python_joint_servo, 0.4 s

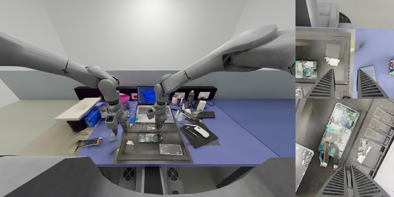R joints 26 -21 -129 -105 44 -38 43, 208 -54 45, 3 1 -100, 90 44 3, 10. L joints -45 53 145 -123 8 -27 -56, 117 201 101, -1 0 -100, -4 100 0, 56. Base. Camera -236 26 573, 86 0 -51, 0 -100 0
right.servo_j([0.461, -0.368, -2.256, -1.839, 0.767, -0.657, 0.758])
right.gripper.move(0.010)
left.servo_j([-0.781, 0.934, 2.537, -2.151, 0.146, -0.471, -0.979])
left.gripper.move(0.056)
base.move(0.000, 0.000, 0.000)

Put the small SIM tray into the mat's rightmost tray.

right.servo_j([0.489, -0.462, -2.333, -1.808, 0.693, -0.520, 0.820])
right.gripper.move(0.007)
left.gripper.move(0.057)
